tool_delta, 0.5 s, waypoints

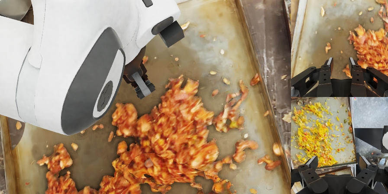R 320 430 36, 0 100 0, -7 0 -100, 85. L -126 675 231, 1 100 3, 52 3 -85, 33. Camera 754, -15 95 27, 99 16 0

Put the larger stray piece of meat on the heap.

L519460546496497525499
